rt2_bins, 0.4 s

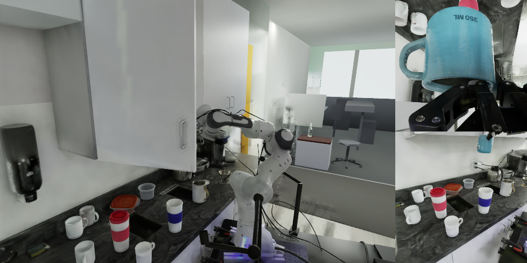R 419 50 440, 41 68 -61, -85 53 1, 13. Camera -98 1135 817, 31 -92 -22, -95 -32 0

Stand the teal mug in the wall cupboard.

0 159 158 205 126 127 56 255
